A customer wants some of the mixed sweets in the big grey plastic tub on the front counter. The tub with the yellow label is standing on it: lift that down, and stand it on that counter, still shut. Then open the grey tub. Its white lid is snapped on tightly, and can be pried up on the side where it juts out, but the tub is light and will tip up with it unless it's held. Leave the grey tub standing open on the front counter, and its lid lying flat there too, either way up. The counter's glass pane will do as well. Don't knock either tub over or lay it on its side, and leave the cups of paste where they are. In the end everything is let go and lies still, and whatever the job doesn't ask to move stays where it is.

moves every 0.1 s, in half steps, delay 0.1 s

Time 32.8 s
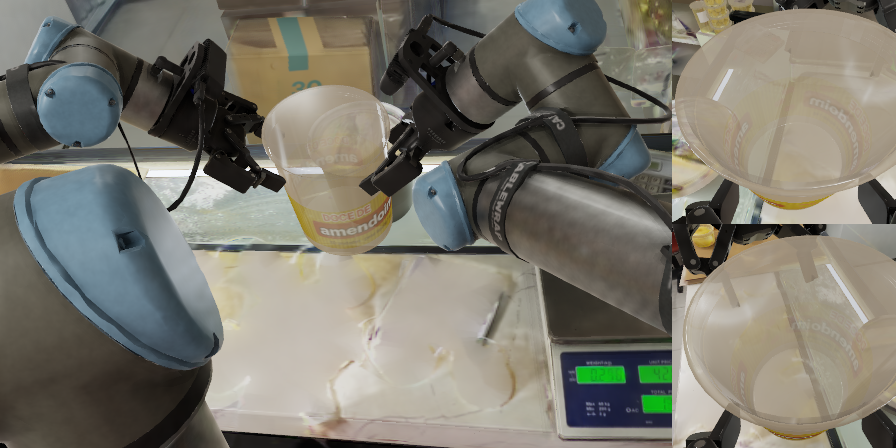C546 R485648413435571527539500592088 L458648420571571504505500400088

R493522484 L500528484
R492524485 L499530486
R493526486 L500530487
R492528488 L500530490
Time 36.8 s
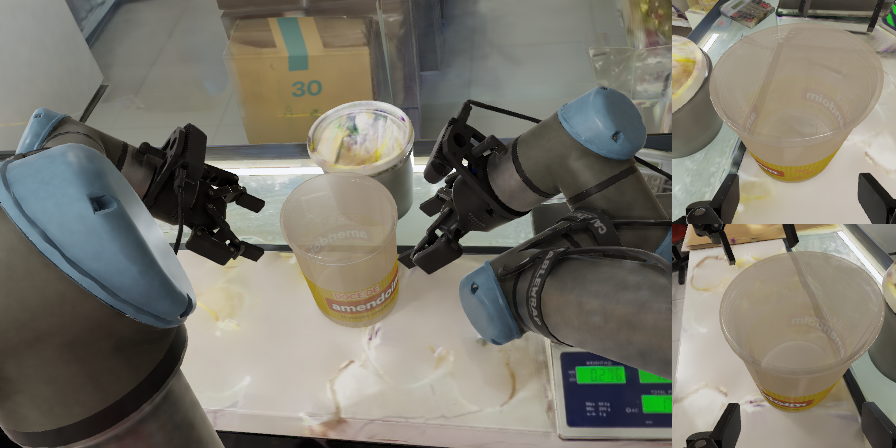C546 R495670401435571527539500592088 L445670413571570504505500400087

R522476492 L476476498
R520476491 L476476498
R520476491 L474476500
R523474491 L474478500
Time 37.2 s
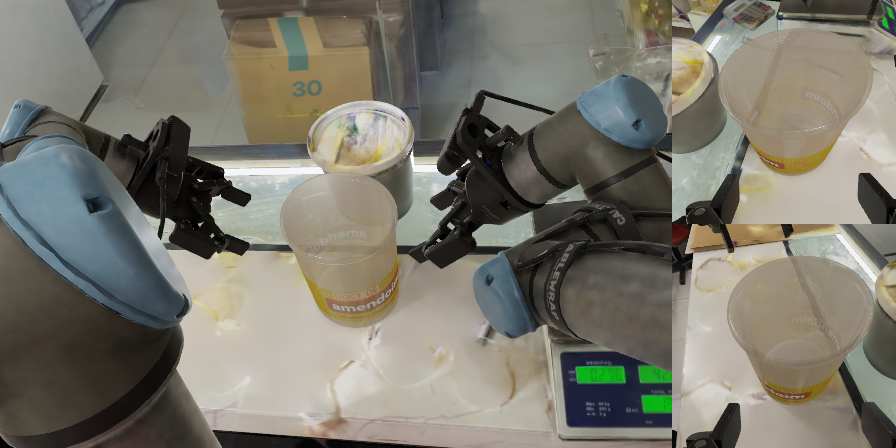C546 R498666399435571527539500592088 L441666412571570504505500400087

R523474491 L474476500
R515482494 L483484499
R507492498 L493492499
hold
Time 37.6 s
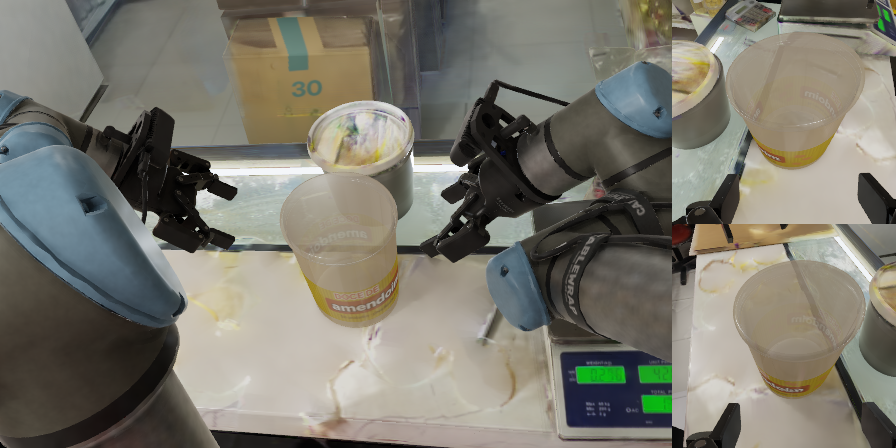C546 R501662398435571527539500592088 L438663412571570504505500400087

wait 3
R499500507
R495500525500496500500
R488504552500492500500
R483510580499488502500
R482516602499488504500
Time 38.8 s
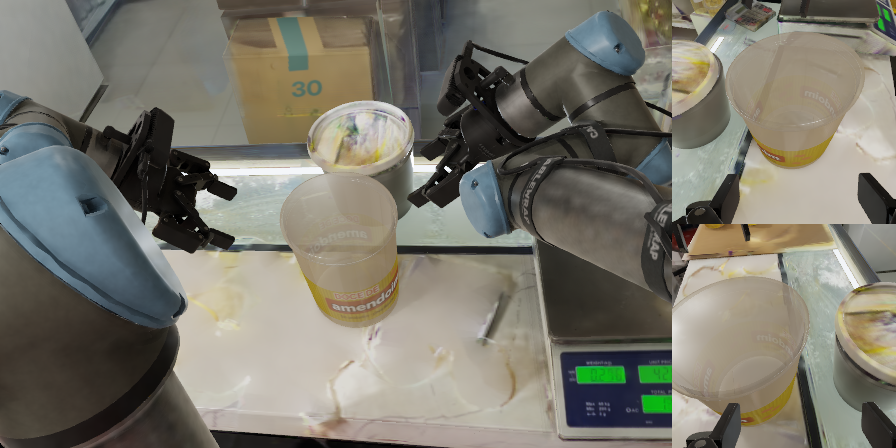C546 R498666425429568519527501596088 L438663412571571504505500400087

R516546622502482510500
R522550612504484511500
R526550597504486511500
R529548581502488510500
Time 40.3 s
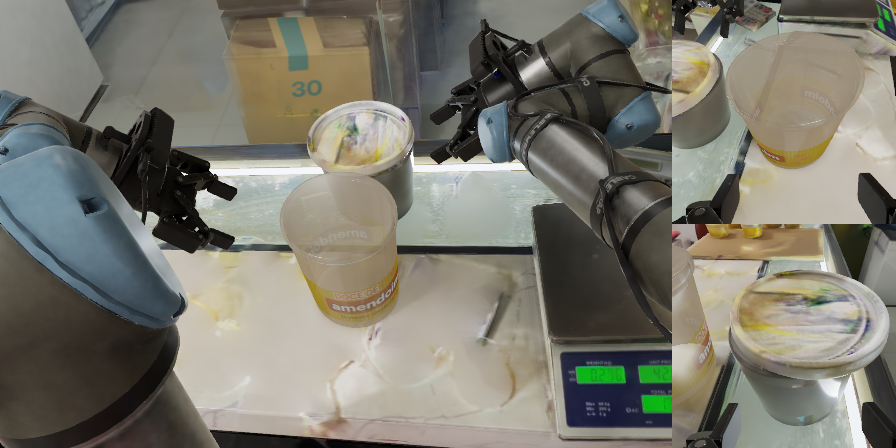C546 R506680459418557508510500599088 L438663412571571504505500400087

hold
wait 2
L500500503496498499500
L504498514489494494500
L511496527479490485500
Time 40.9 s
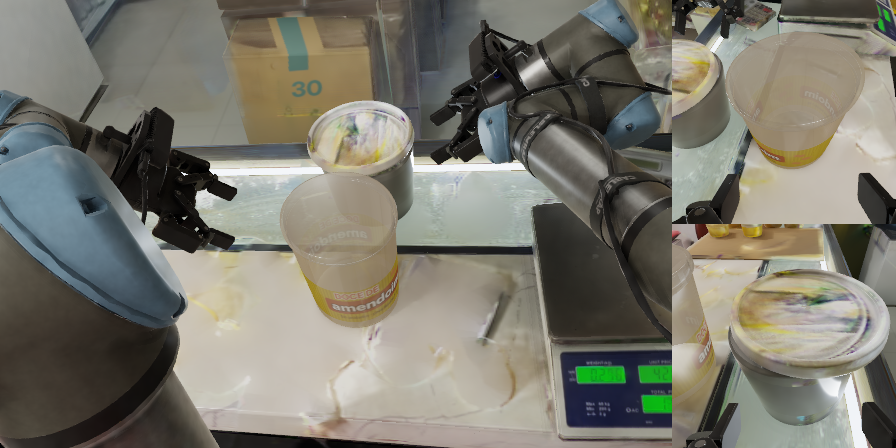C546 R506680459418557508510500599088 L438663412571570503506499400087

L518494544468484476500
L524492556457480470500
L526494569450476466500
L530496580441474464500
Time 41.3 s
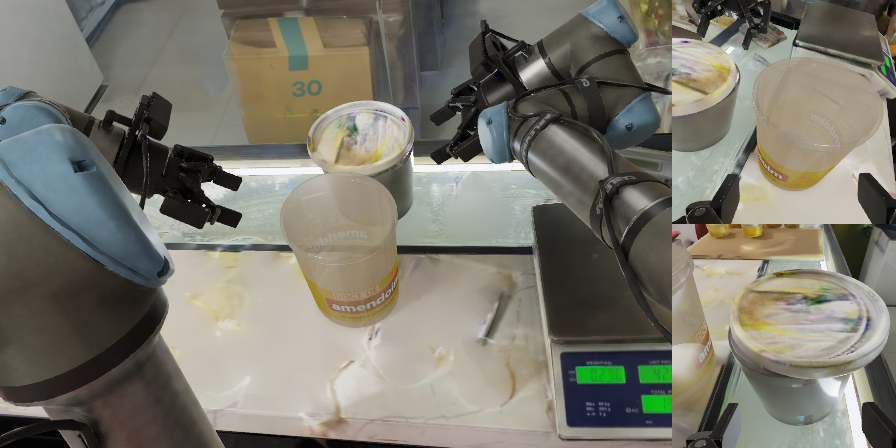C546 R506680459418557508510500599088 L441661420581559498514477404087

L528500588434472463500
L529506594427470463500
L526512597424470463500
L528520598423470465500
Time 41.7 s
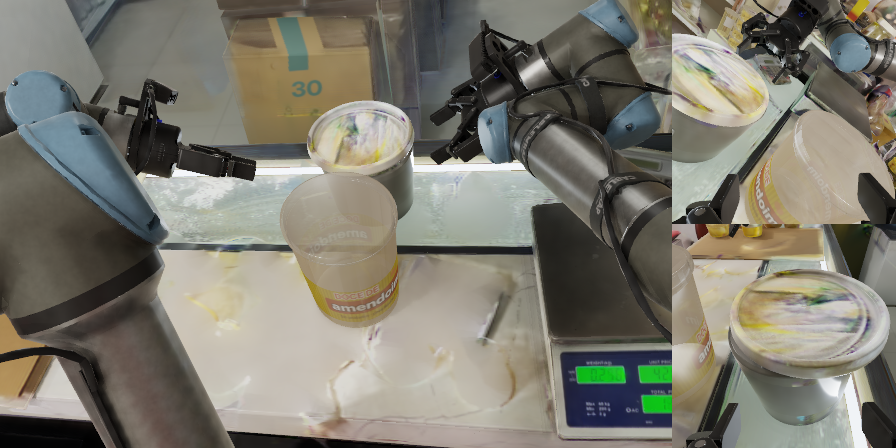C546 R506680459418557508510500599088 L446661436593537493520437425087

L524528596423472467500
L525536589425474471500
L522540580430478475500
L521540569439482480500
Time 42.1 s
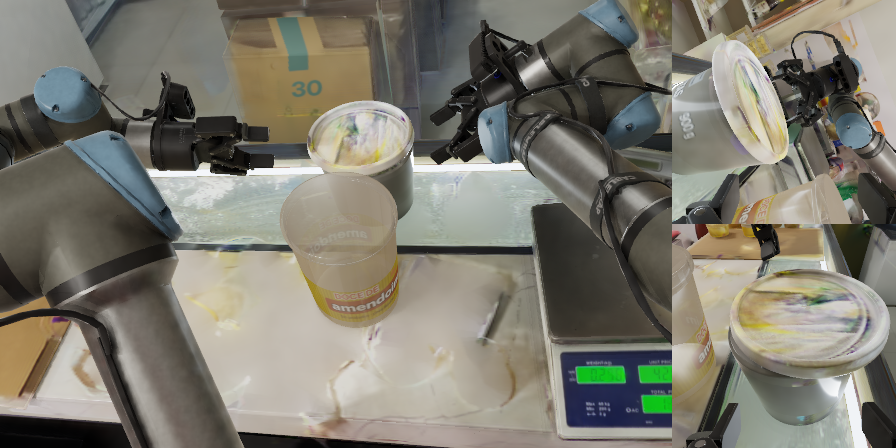C546 R506680459418557508510500599088 L450666453599515498514407467087

L515538557449486483500
L512532541461490488500
L507522526475494492500
L504510511490496497500
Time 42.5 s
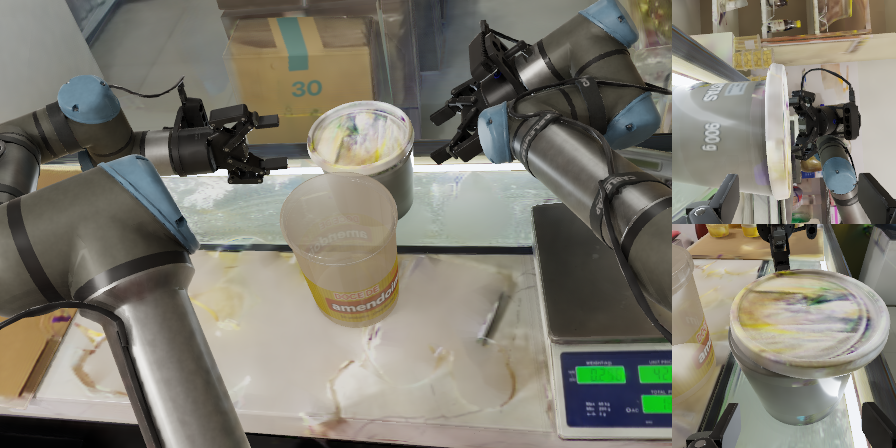C546 R506680459418557508510500599088 L452672462600506503506400497087

L503504503
hold
hold
hold
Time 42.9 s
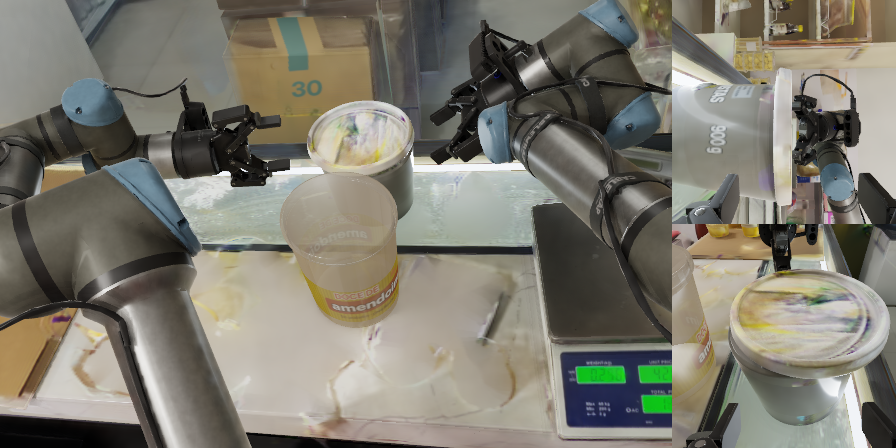C546 R506680459418557508510500599088 L453673463600505504505400500087

hold
R496504499 L502510501500502497460
R493508499 L502520501499502494460
R490510500 L502530501499500492460
R487512500 L503534500499500492460
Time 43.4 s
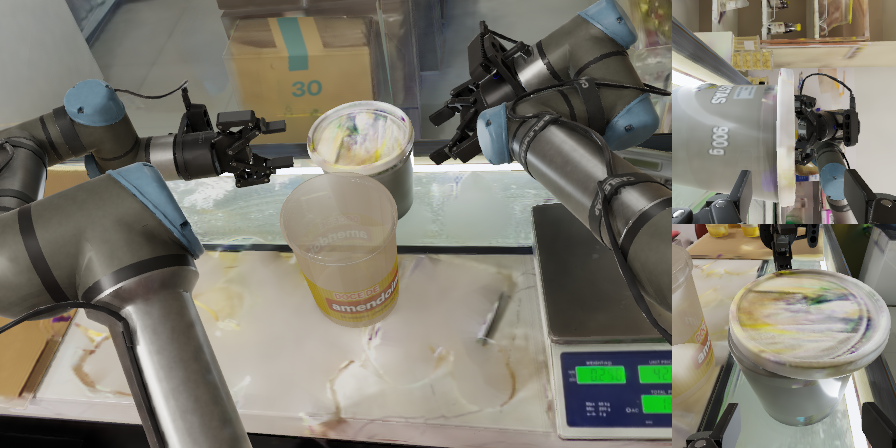C546 R505681459418557508510500599088 L453675463600503503503400500063

R487512500 L503534500499500492476
R486512498 L502534501501500493483
R487510500 L503532500499500492500
R488510498 L502532501501500493500
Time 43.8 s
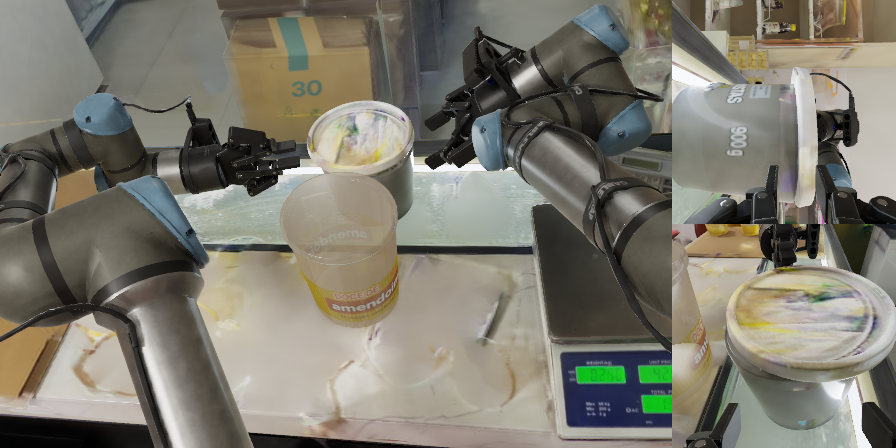C546 R503683459418557508510500599088 L453680463600498504498400500031

R493508499 L500522500499500494500
R493506499 L501520498499500494500
R491508498 L501520498499500494500
R490508500 L502524501499500494500
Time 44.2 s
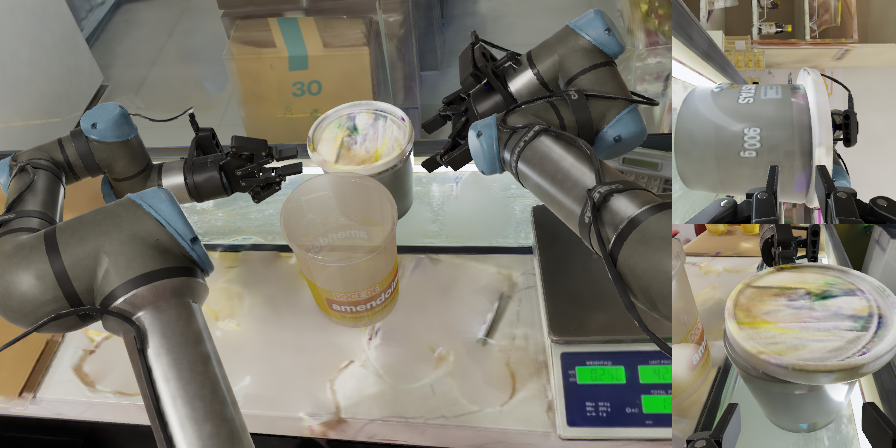C546 R502684459418557508510500599088 L453683463600494504494400500030

R487506500 L507518501
R487506500 L512512502
R486504501 L516510500
R489504501 L513510500
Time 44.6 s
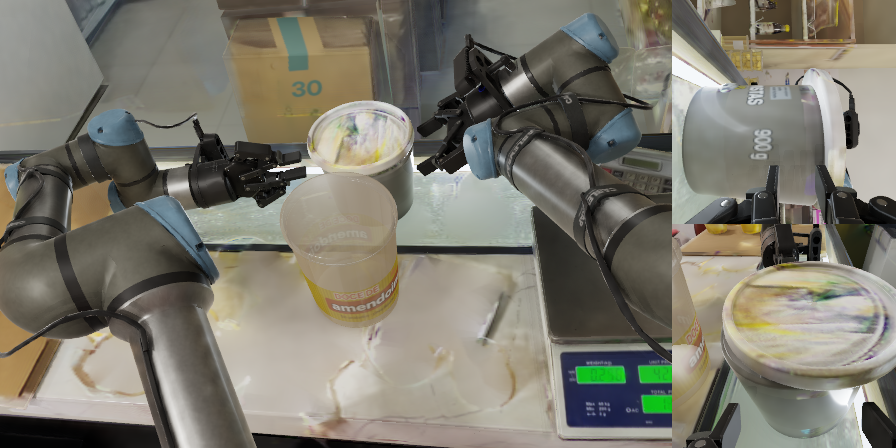C546 R500685459418557508510500599088 L455686463600492504492400500030

R490502502 L511508499
R492502501 L510504500
R492500501 L511504499
R490502500 L510500500
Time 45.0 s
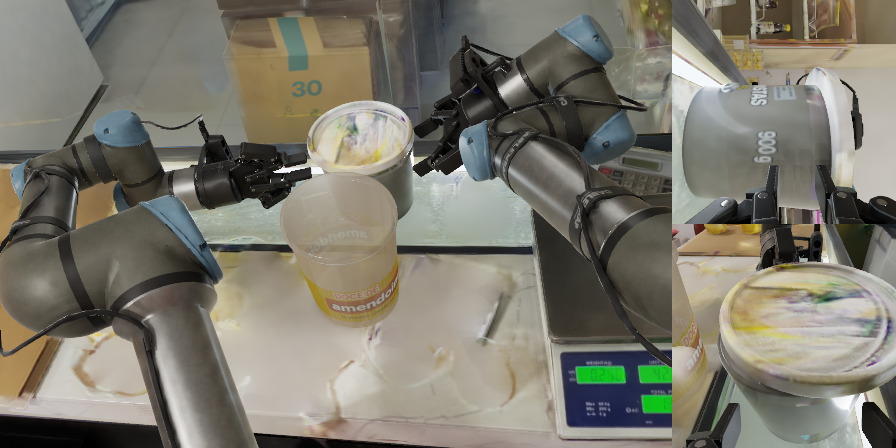C546 R498686459418557508510500599088 L457687463600492504492400500030

R492500501 L510500500
R492502501 L507498501
R494500501 L507498501
R494500501 L506500499
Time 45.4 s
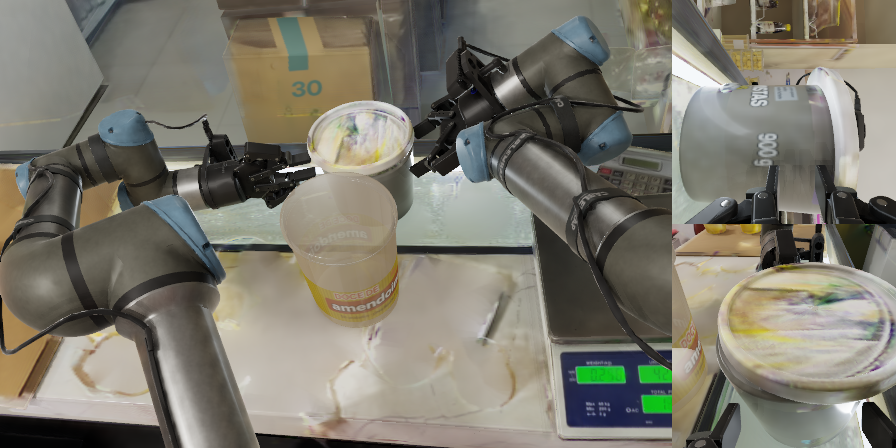C546 R497686459418557508510500599088 L458687463600492504492400500030

R496500499 L507500501
R494500501 L506500499
R496500499 L507498501
R494500501 L506500499
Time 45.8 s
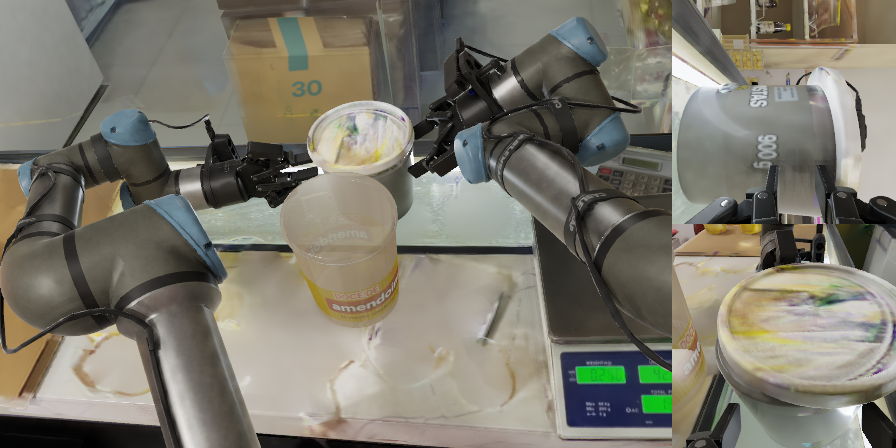C546 R496686459418557508510500599088 L459687464600492504492400500030

R496500499 L507500501
R494500501 L506500499
R496498499 L507500501
R494498501 L506500499
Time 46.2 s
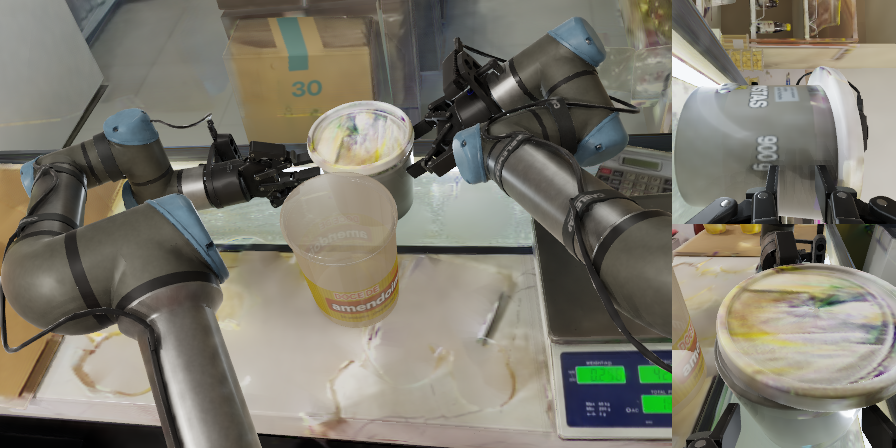C546 R496686459418557508510500599088 L460687464600492504492400500030

R496500499 L506500499
R494498501 L504500501
hold
hold
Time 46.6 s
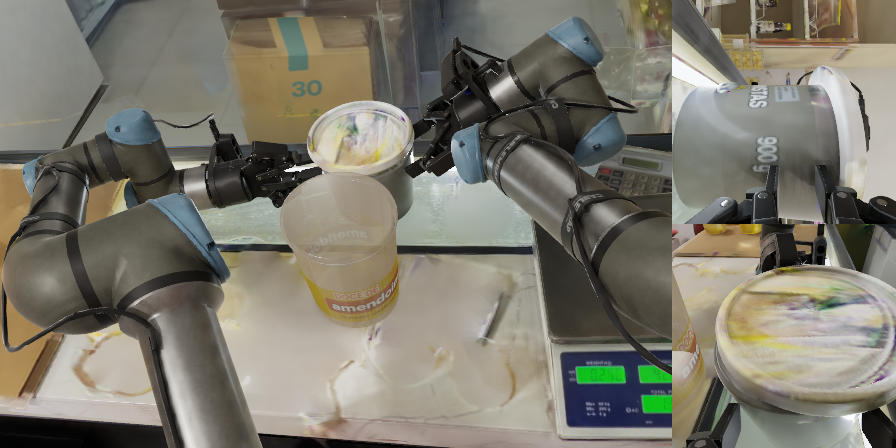C546 R495686459418557508510500599088 L461687464600492504492400500030

hold
hold
L503500500500500500517
L503498500500500500517
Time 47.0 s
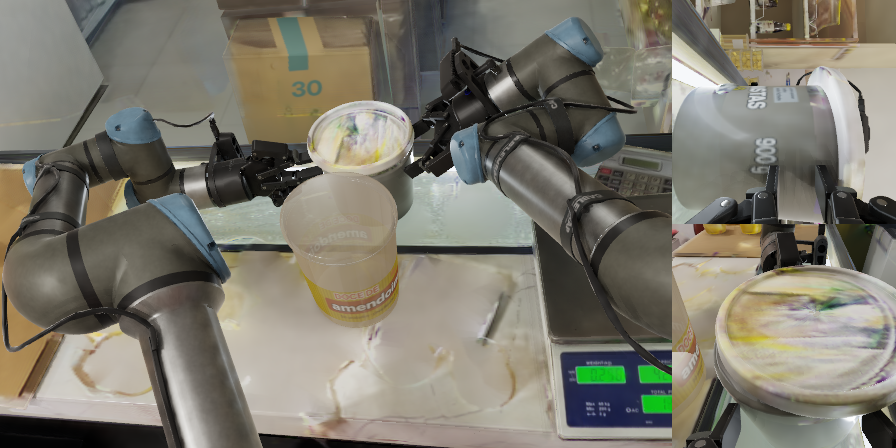C546 R495686459418557508510500599088 L461687464600492504492400500030

L503498500500500500517
L503496500500500500514
L503494500500500500509
L503492500500500500518
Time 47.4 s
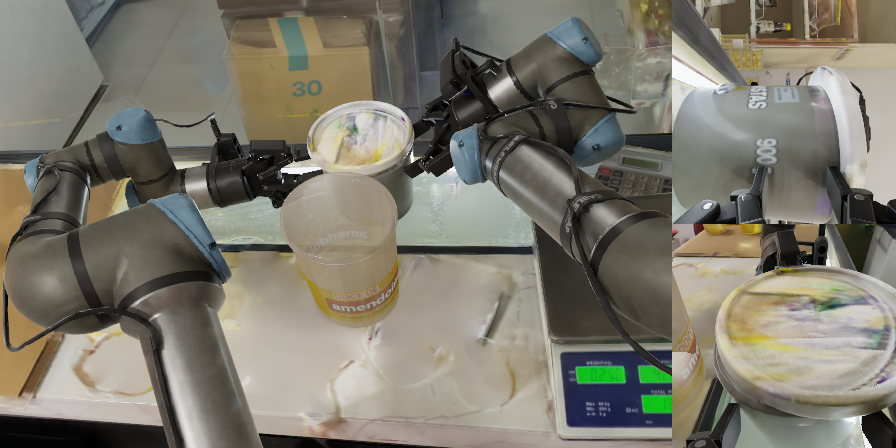C546 R495686459418557508510500599088 L462687464600492504492400500052

L503492500501500498509
L503492500501500498509
L504494501502500501510
L504496501500500500509
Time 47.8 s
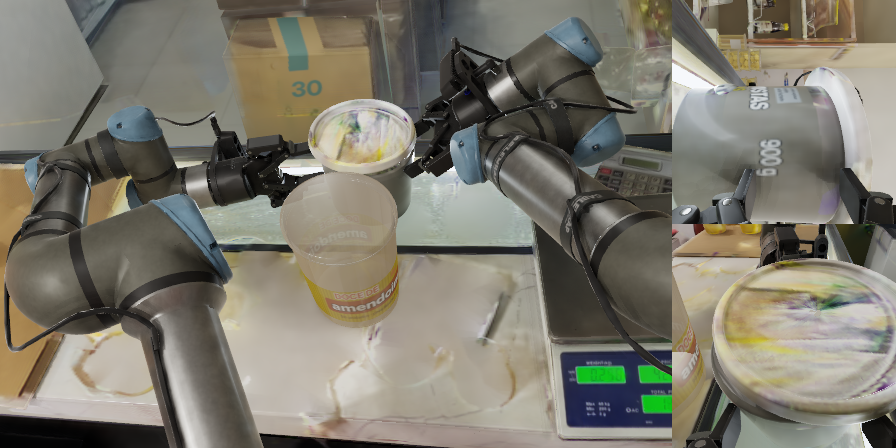C546 R495686459418557508510500599088 L462686464600492504492400500065

L503496500500500500508
L503494500
L504498498
L503494500
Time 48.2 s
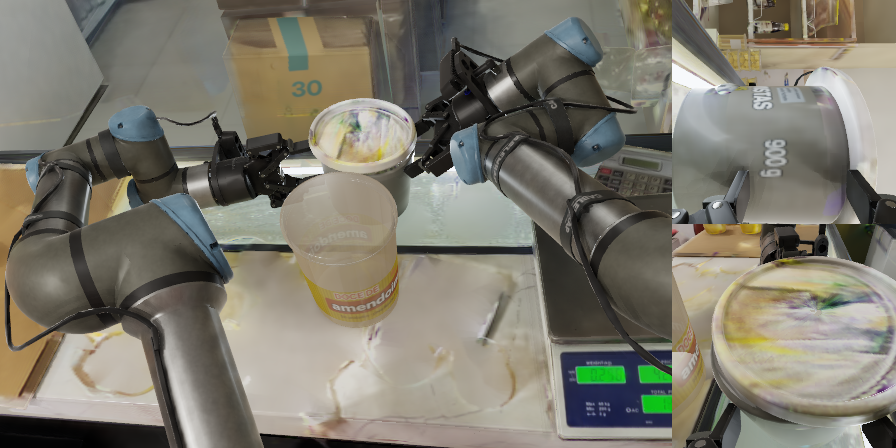C546 R495686459418557508510500599088 L463686464600492504492400500074

L503494500
L503494500
L503494500
L503496500
L503496500
L503496500
L503496500
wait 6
R497500500 L504496501500500503500
R496500499 L506496499501500506500
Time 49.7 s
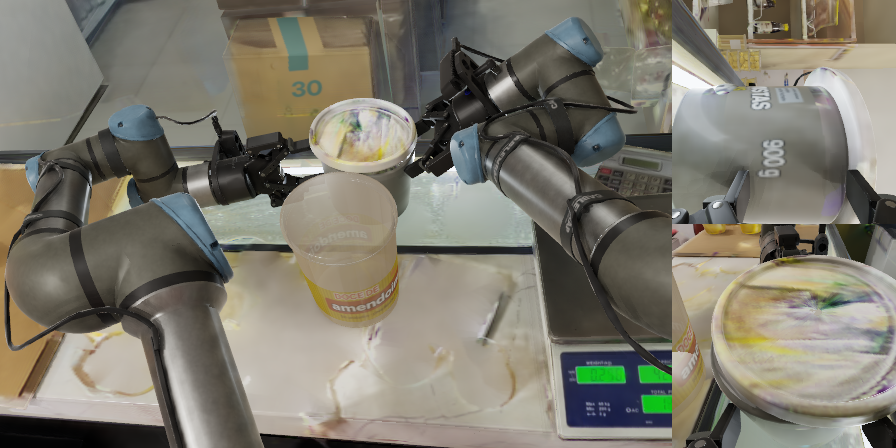C546 R495686459418557508510500599088 L463685464600492504492400500074

R496500499 L506496499499500507500
R496500499 L508496499499502507506
R493500499 L508498499499502507506
R493500499 L508498499499502504506
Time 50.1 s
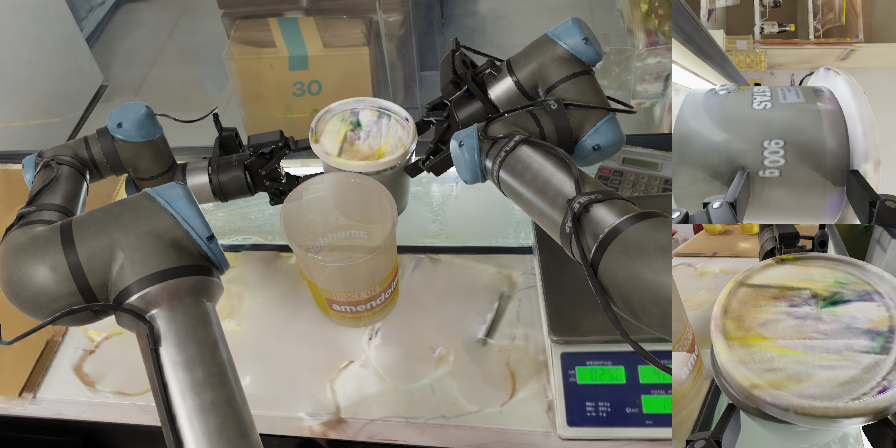C546 R495686459418557508510500599088 L463685464600496504496400500076

R494500498 L506496499500500503508
L504494501502500501507
L506496499500500503507
L503494500
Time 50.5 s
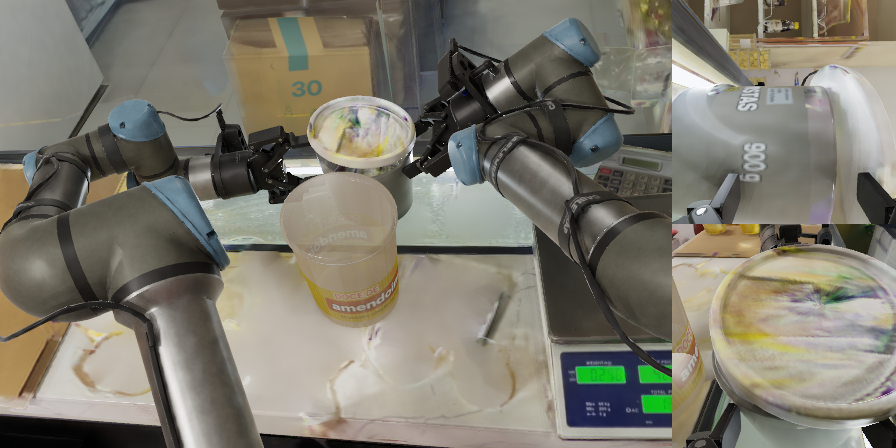C546 R494686459418557508510500599088 L465685464600498504498400500087

L503496500
L503494500
L504494501
L503496500
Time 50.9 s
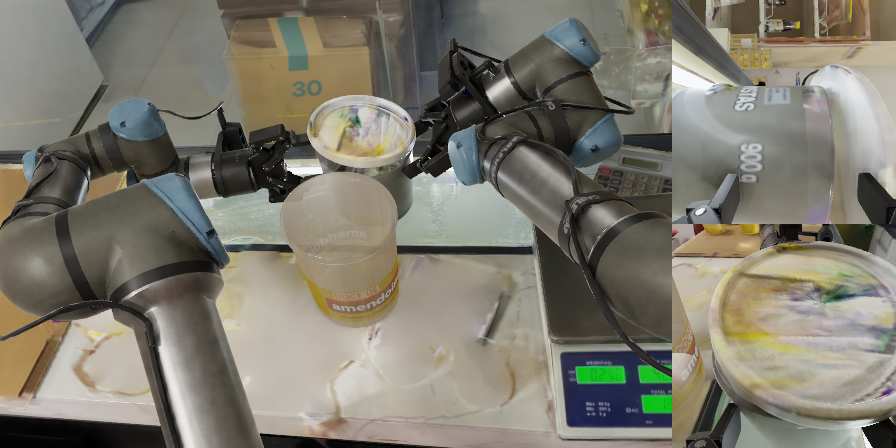C546 R494687459418557508510500599088 L465684464600498504498400500087

hold
hold
hold
L493504499500500500482
L484510500500500500482
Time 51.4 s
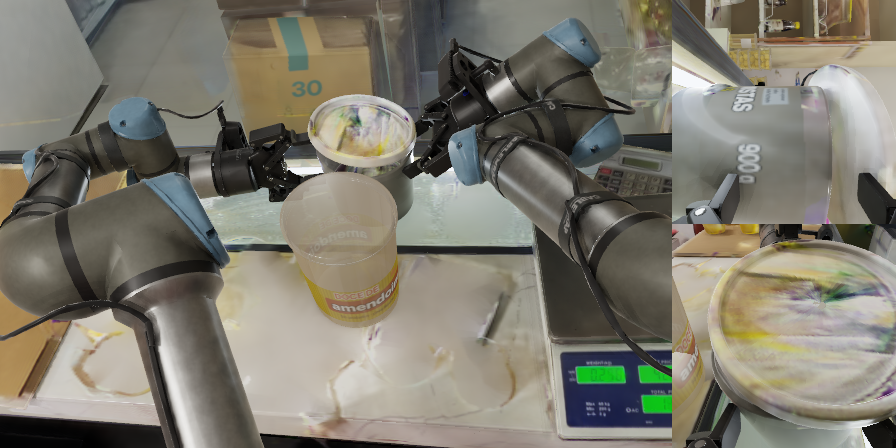C546 R494687459418557508510500599088 L465684464600498504498400500087

L484510500500500500482
L483510499500500503488
R497496500 L474512500500500503491
R497494500 L473510498500500503492
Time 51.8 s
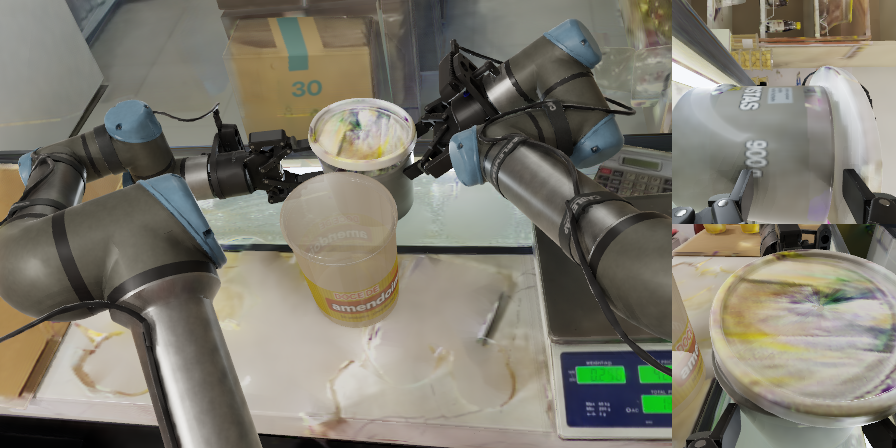C546 R495687459418557508510500599088 L462685464600499504499400500066

R497494500 L474500500
R497496500 L480498499
R499496502 L479494501
R499496502 L482494500
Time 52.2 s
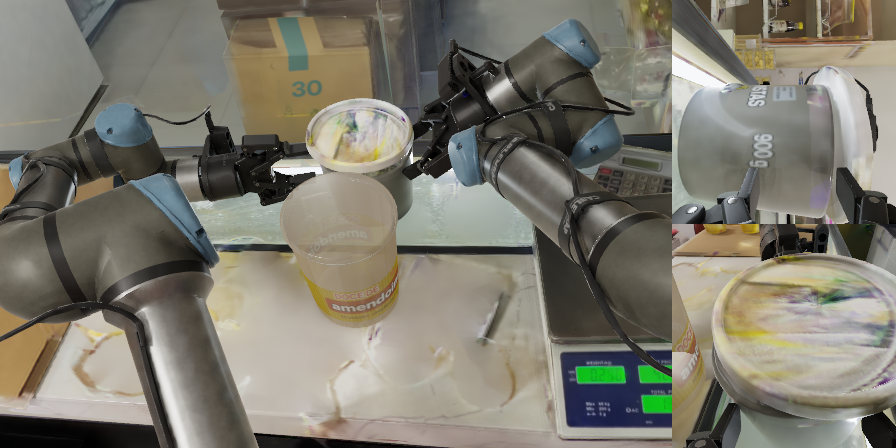C546 R494687459418557508510500599088 L459685463600500503500400500061

R500496503 L486486501
L487478500499500504500
L492480501
L494476501
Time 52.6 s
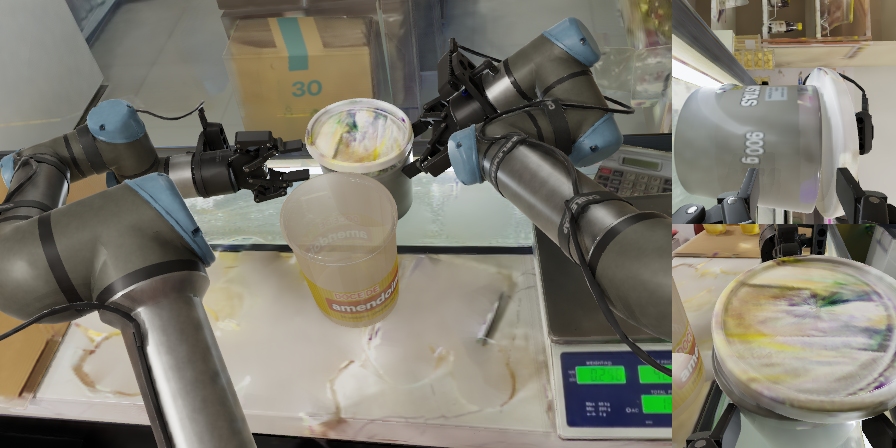C546 R494686459418557508510500599088 L457683463600501503501400500061

L500476500500498503500
L500478500
L500488500
hold
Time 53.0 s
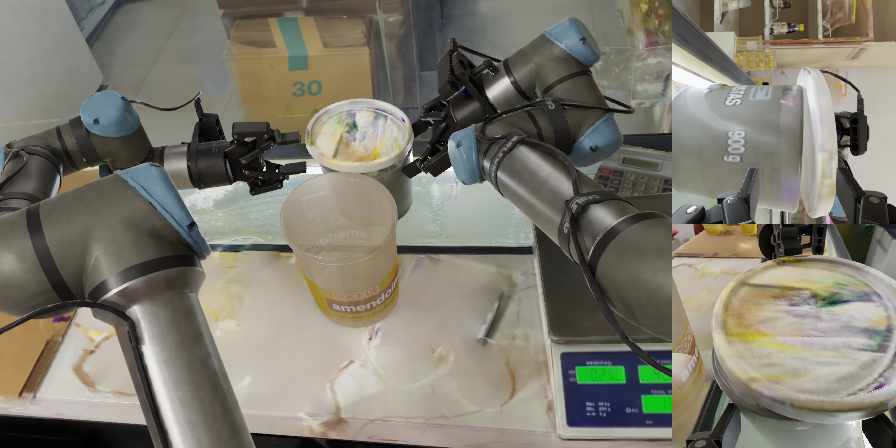C546 R494686459418557508510500599088 L457679463600503504503400500061

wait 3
L507494501499500504493
L517486501498500509493
L521476499499500507478
L518472500500500503484
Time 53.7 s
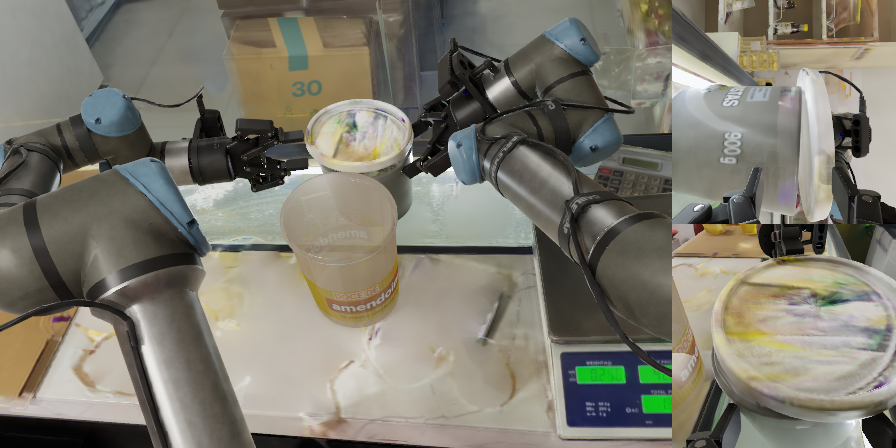C546 R494686459418557508510500599088 L458678464600506504506400501054

L510478500500500500465
L506480499500502500479
R507496498 L504486501500502500461
R515492497 L506490499502500501476
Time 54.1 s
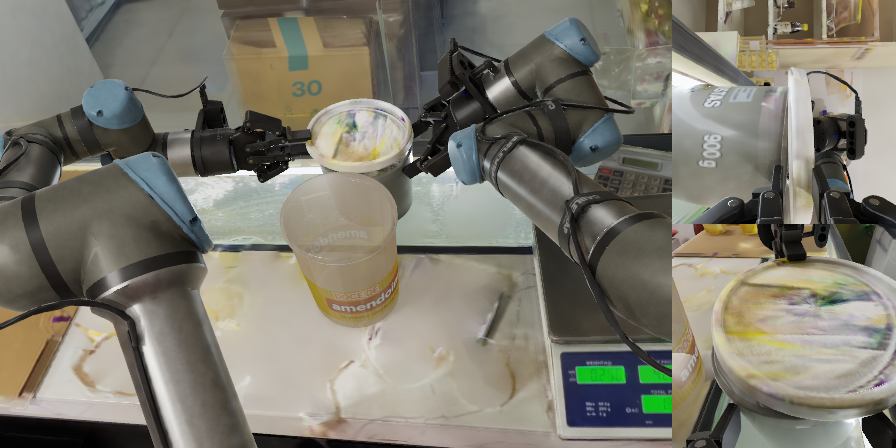C546 R494686459418557508510500599088 L460674464600507504507400501021

R518490497 L506498499500500500481
R520480498 L504490498500500500488
R520476498 L503480500500500500488
R524472496 L503476500500500500488
